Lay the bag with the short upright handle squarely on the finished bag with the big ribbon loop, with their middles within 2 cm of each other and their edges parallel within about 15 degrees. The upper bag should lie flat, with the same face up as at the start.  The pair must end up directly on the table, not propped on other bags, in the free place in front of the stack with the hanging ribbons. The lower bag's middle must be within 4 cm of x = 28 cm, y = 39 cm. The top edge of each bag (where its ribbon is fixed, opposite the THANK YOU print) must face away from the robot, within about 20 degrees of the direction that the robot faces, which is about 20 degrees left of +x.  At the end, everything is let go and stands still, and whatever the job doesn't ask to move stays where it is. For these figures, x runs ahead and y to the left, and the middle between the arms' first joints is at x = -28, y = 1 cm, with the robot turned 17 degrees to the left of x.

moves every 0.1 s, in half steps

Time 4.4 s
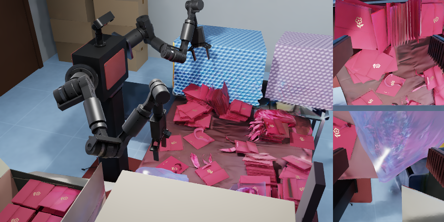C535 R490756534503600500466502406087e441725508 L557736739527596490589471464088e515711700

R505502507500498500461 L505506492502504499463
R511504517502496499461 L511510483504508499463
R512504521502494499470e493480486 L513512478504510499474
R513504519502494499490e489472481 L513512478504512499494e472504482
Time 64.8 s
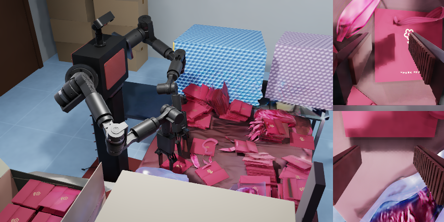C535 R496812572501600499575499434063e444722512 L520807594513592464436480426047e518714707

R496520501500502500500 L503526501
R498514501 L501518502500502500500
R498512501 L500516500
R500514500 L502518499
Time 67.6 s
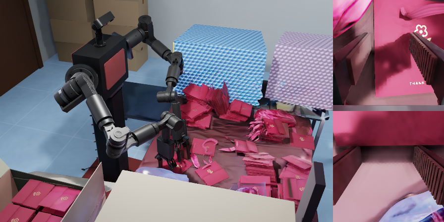C535 R496822573500600499574499433063e443728514 L521819593513592464435481427049e513716705

L498502501500500500495
L499502498498500501495
L501502502500502500495
L501502502500502500495
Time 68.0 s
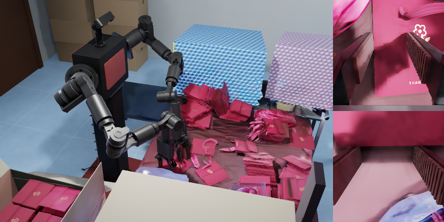C535 R496822573500600499574499433063e443728514 L520819593513592463434480427042e514716705

L501500502500500500495
L498500501500500500495
L500502500500500500495
L500500500500500500495
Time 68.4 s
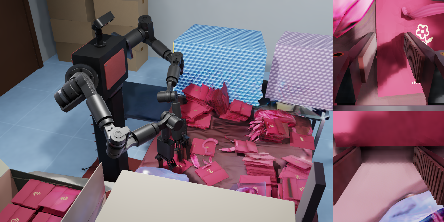C535 R496822573500600499575499433063e443728514 L521819594513592464434481427035e514716705

L499500498500500500495
L497500499500500500495
L497500499498500501495
L497500497498500501495
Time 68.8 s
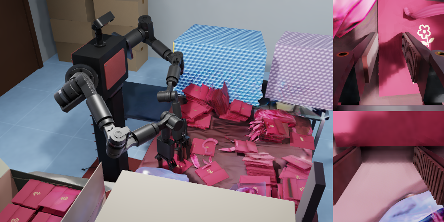C535 R496822573500600499575499433063e443728514 L521819594514592464435481427030e515716706

L499500496500500500495
L497502497500500500495
L497500497498500501495
L497498497498502501495
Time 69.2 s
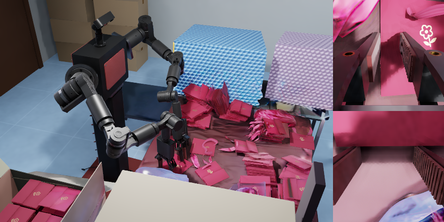C535 R496822573500600499574499433063e443728514 L522819595514592464435482426024e515716706

L497498497498500501495
L495498498499500503495
L497498497499500503495
L497500497500500500495
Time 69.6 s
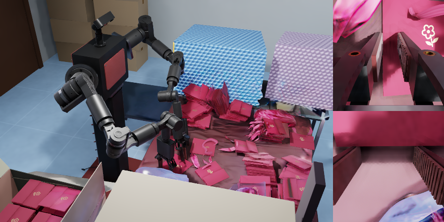C535 R496822573500600499574499433063e443728514 L522819595514593465435482426019e515716706

L494500496500500500495
L494500496498500501495
L494498496498500501495
L494498496498502501495
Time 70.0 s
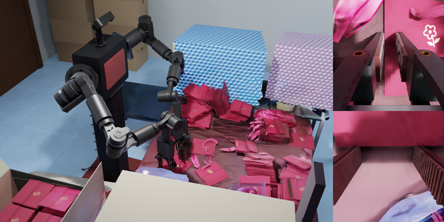C535 R496822573500600499574499433063e443728514 L523819596514593465435482426015e515716706

L493498494498502501495
L493500494499500503495
L493500494499500503495
L493498494498500501495
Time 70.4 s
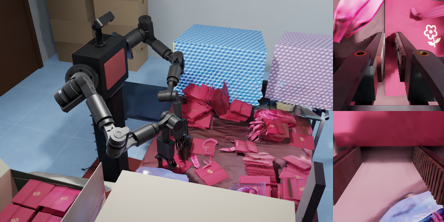C535 R496822573500600499574499433063e443728514 L523819596514593465435482426013e515716706

L492498495498502501509
L492498495
L493498494
L493498494
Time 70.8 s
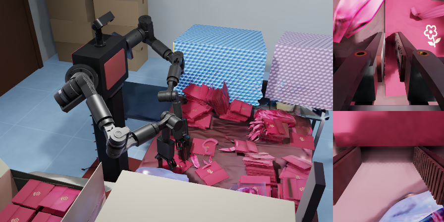C535 R496822573500600499574499433063e443728514 L523819596514593465435482426013e515716706

L492500495
L492500495
L493498494
L493498494
L492498495
L492498495
L493500494
L493500494
L492500495
L492498495
R503496501 L493494494
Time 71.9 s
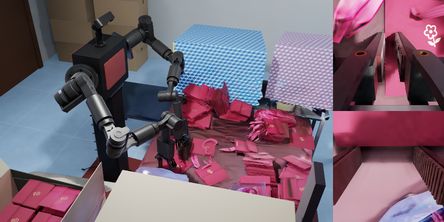C535 R496822573500600499574499433063e443728514 L523819596514593465435482426013e515716706

R503490501 L493488494
R505482502 L495480498
R506476504 L498474501498498501500
R514478510501496497500 L507478508500496500500
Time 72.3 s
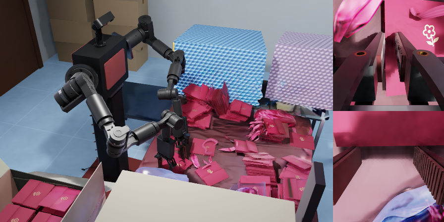C535 R496820573499600499575500434063e444727514 L522815596514592464435481426013e517714707

R520482514 L511482513500496500500
R514490510 L505490507
R507496506 L501496502
R503498503
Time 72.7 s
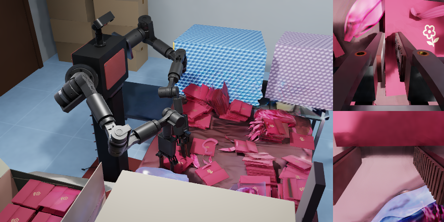C535 R498818574500600499576499435063e445726515 L524813597515592465436481425013e519713708

R503498503
hold
L497500497
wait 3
R508500504500498500500 L503500503
R514500508500496500500 L508500510500496500500
R520500514500494500500 L513500517500494500500
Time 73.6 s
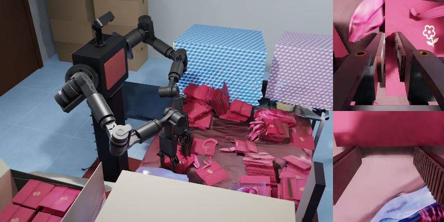C535 R500818575500600499577499437063e446727517 L525813598515592465438481424013e520713709

R523500517500494500500 L515500518500494500500
R521500516500494500500 L514500516
R519500517502494499500 L513500517500496500500
R522498520502494499500 L516500520500494500500
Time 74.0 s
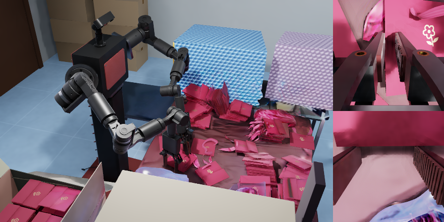C535 R504818577500600499580499440063e450728520 L528813602517592466441481421013e523713712

R524498519500494500500 L518500521500494500500
R524500519500494500500 L518500519498494501500
R524500519500494500500 L516500520500494500500
R524498519500494500500 L516500522500494500500
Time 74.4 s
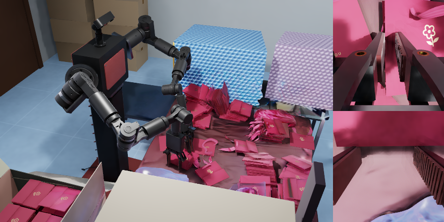C535 R509818581500600499583500444063e453728525 L532813607518592466445481419013e526713716

R525498521502494499500 L518500521500494500500e514512520
R525500521502494499500 L518500521500494500500e511514519
R521500516500494500500 L513502517500494500500
R521498516500494500500 L514502516500494500500
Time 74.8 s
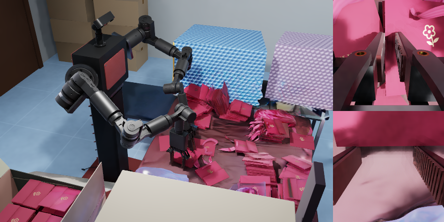C535 R513818584500600499585500448063e456728530 L535813611520592467449481416013e529714719

R522498520500494500500 L516500520500494500500
R525500521500494500500 L516500522498494501500
R524500519502494499500 L518500519498494501500
R520498518502494499500 L515500518500494500500
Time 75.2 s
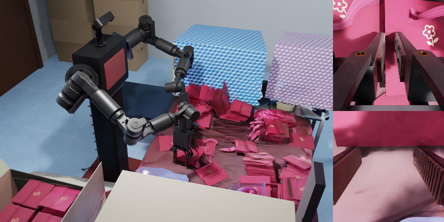C535 R518818587500600499588500452063e460728535 L539813615522592468453481414013e531714723

R520500518500494500500 L514500516500494500500
R522500520500494500500 L517500517500494500500
R525498521500494500500 L518500519500494500500
R525498521502494499500 L518500519500494500500e508514521
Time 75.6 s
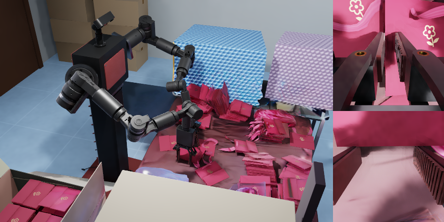C535 R523818590500600499589500455063e462727540 L542813619523592469457481412013e533715726

R520500520502494499500 L515500518e507516519
R521500518500494500500 L513502519501494502500
R522500520500494500500 L516500520500494500500
R523500521500494500500 L518500519500494500500
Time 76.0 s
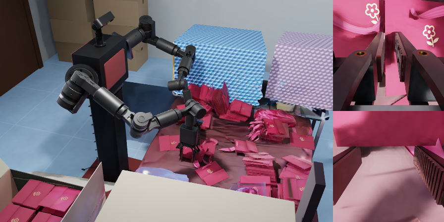C535 R527819594500600499591500460063e465727545 L545813623524592470460481410013e535716729

R523500521502494499500 L518502519500494500500
R522500520502494499500 L515502518498494501500
R520500520500494500500 L515502518498494501500
R520500520500494500500 L517502517500494500500
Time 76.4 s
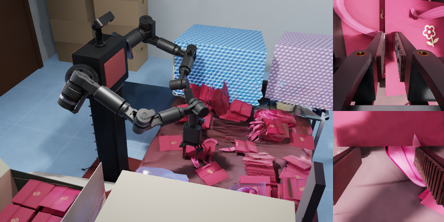C535 R531819596500600499593500463063e467726551 L548814627525592471464481409013e536717733

R522500520502494499500 L515502518500494500500
R520500518502494499500 L514500516
R518500519500494500500 L514500514500496500500
R514500516 L510500511e499512509
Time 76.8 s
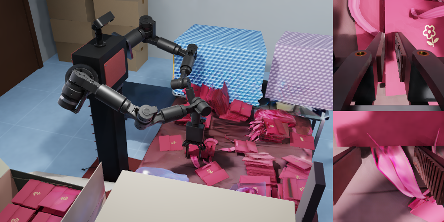C535 R535819599500600499594500467063e469724556 L551814631526592472468481407013e538717735

R512500515500496500500 L510500509500496500500e499514509
R511500513 L508502510
R511498513502496499500 L508502510500496500500
R511498513 L508500510
